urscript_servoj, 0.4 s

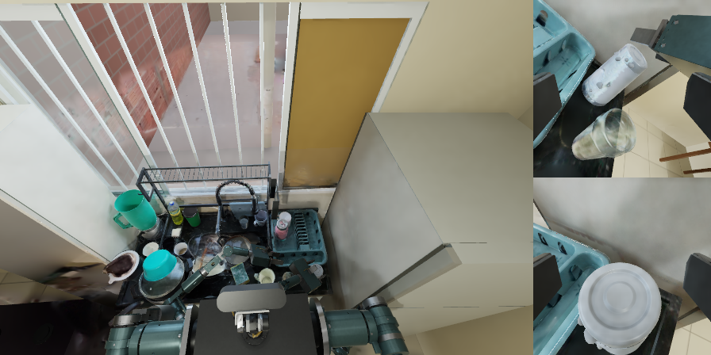R joints -102 94 40 -106 107 -112 -91, 296 -320 350, 40 -75 -52, -88 -47 0, 80. L joints -101 -94 141 -91 -64 53 16, 357 -120 361, -11 -95 -30, -73 -12 67, 79. Camera -73 -21 1544, 65 -4 -76, -6 -100 1
servoj([-1.7739, 1.6458, 0.6936, -1.8519, 1.8715, -1.9578, -1.5831]) # right
rq_move(0) # right
servoj([-1.7625, -1.6398, 2.4563, -1.5851, -1.1214, 0.9244, 0.2878]) # left
rq_move(3) # left

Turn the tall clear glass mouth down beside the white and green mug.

servoj([-1.7764, 1.6454, 0.6968, -1.8525, 1.8803, -1.9549, -1.5848]) # right
servoj([-1.7859, -1.6393, 2.5364, -1.5852, -1.0354, 0.9255, 0.3409]) # left
rq_move(1) # left
